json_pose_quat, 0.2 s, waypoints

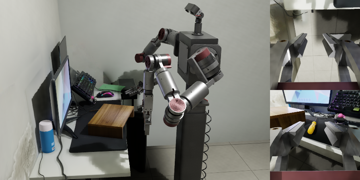R 347 -258 84, 88 44 -19, 45 -89 0, 42. L 319 451 155, 3 1 -100, -5 -100 -1, 34. Camera 520 1773 856, -10 -93 -34, -99 11 0
{"right": {"position": [0.347, -0.258, 0.084], "rotation": [0.147, -0.751, -0.177, -0.619], "gripper": 0.042}, "left": {"position": [0.319, 0.451, 0.155], "rotation": [0.005, -1.000, 0.024, -0.014], "gripper": 0.034}}

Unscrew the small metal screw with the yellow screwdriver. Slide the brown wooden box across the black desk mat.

{"right": {"position": [0.352, -0.252, 0.079], "rotation": [0.142, -0.747, -0.170, -0.626], "gripper": 0.041}, "left": {"position": [0.321, 0.438, 0.153], "rotation": [0.013, -0.998, 0.045, -0.029]}}
